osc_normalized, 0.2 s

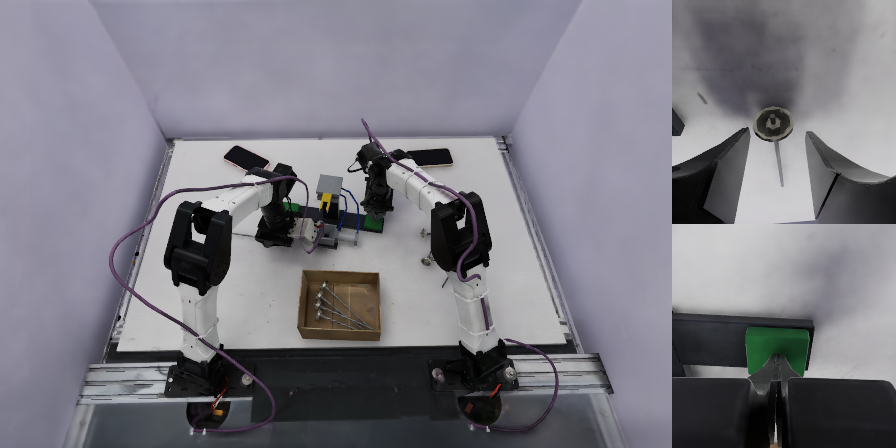R 425 -105 42, 26 -3 -97, -17 -99 -2, 0. L 366 186 30, -4 -7 -100, -96 27 2, 49. Camera -158 15 926, 53 -1 -85, -2 -100 0

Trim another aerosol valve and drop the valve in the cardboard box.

[0.000, 0.000, 0.000, 0.000, 0.000, 0.000, 1.00, -0.009, -0.021, -0.027, 0.000, 0.004, -0.001, -0.05]
